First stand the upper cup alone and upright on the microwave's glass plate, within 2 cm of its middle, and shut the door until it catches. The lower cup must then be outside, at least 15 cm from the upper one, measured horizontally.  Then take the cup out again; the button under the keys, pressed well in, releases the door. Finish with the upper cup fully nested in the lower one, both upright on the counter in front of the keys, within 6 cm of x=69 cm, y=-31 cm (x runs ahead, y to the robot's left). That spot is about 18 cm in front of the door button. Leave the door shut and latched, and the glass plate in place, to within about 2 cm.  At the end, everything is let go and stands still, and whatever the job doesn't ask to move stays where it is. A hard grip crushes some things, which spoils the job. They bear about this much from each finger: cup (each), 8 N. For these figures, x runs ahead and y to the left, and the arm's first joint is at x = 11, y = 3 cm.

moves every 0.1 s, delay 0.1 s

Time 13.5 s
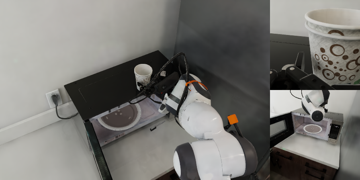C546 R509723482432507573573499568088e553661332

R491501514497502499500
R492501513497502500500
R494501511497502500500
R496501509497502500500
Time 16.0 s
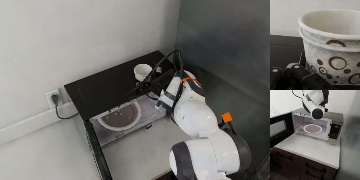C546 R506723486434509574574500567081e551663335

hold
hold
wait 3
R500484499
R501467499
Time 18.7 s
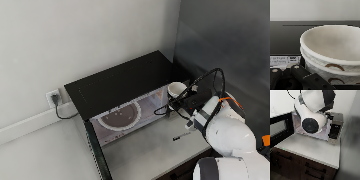C546 R547726461449510585586502552081e562651312

R526531496503507499500
R529537497502507499500
R524531498502506499500
R525532498502506499500
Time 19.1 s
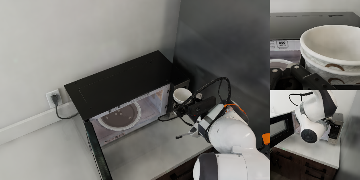C546 R554735459452510587588502548081e563652315

R526533498502507499500
R529537498502508499500
R524531498502507499500
R526533498503507498500
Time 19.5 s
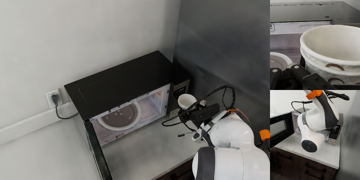C546 R562746458457510590590503543081e564654321

R527534498503507498500
R531538497502508498500
R526531498502507498500
R526533498502507498500
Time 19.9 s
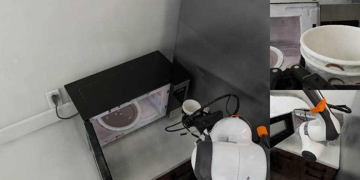C546 R569756457461510591592502539081e564657327

R527534498502507498500
R530538498502508498500
R526531499502507498500
R525534500502507498500
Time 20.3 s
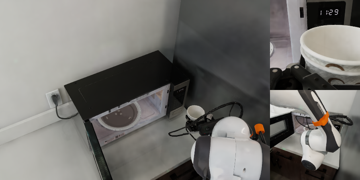C546 R575764456464510593593503536081e566661333

R524537501502507498500
R524540503502507498500
R521535503502506498500
R516534504502505497500
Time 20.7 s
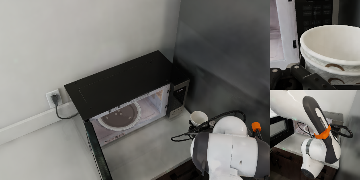C546 R580774455468510594595503532081e567666339

R511530505502504497500
R508527505502503497500
R507524505502503498500
R507520505502503498500
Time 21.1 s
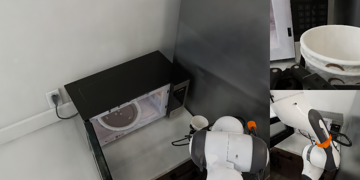C546 R582782455469510595595503531081e568671345

R507517505502504498500
R506515505502504497500
R506513504502504497500
R505512504502503498500
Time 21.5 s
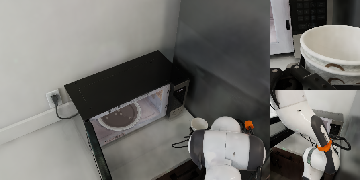C546 R583787455469510595595503531081e568674348

R506512503502503498500
R506510503502504498500
R505508503502504498500
R505505503502504498500e509504502
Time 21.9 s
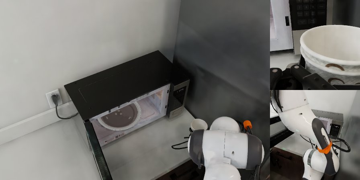C546 R583789456469510594595503531081e568676350

R505503503502503498500e508502501
R506502503502504498500
R506502502502503498500
R504503502501503498500
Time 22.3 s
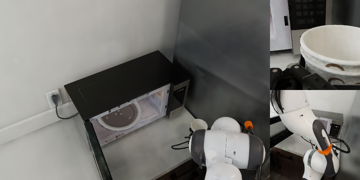C546 R584789456470509595595502530081e569677350

R502503501
R501502501
hold
hold
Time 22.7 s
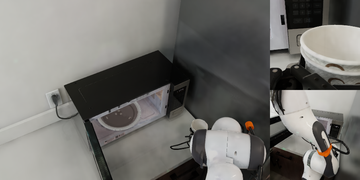C546 R584790456472508596596500528081e570677350

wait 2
R500505500
R500509500
R500512500
R500513500
R500512501
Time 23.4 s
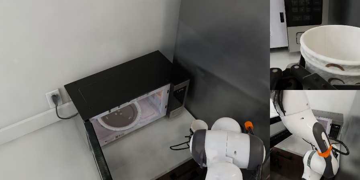C546 R584792456472509596596500528081e570678351

R500511501
R499509501
R499506500
R499504500e506504502
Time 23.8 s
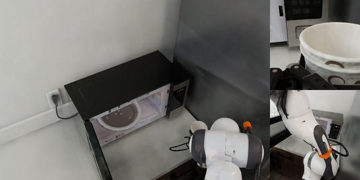C546 R584796456472510596596500528081e571680353

Re506503501
hold
hold
hold
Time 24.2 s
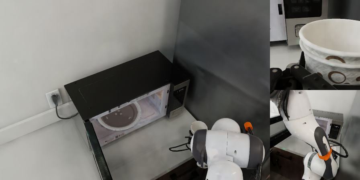C546 R584796456473510596596500527081e571681353

R498499499
R498499499
R499499499501499500508
R499500499500499500507
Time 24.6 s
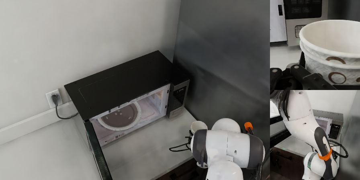C546 R584796457473509596596500527082e572681353

R500500499500499500506
hold
hold
hold
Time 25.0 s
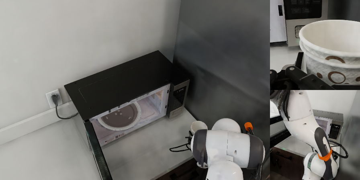C546 R584796456473509596596500528089e572681353

hold
hold
hold
hold
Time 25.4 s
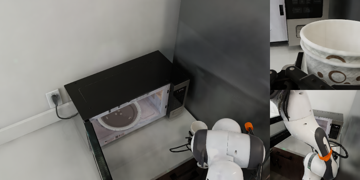C546 R584796456472509596596500528089e572681353

R504498486
R508497471
R510496465
R512488457499498497500
R510478455497496493500
